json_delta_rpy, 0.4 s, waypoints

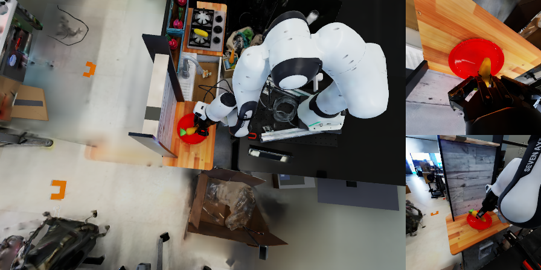R 560 132 65, 39 22 -89, -48 88 0, 22. Camera 507 392 1144, 1 -21 -98, -99 -13 2

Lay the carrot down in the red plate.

{"arm": {"position": {"x": 3.3, "y": 1.6, "z": -33.4}, "rotation": {"roll": 0.3, "pitch": -0.2, "yaw": -0.2}, "grip": 0.00}}
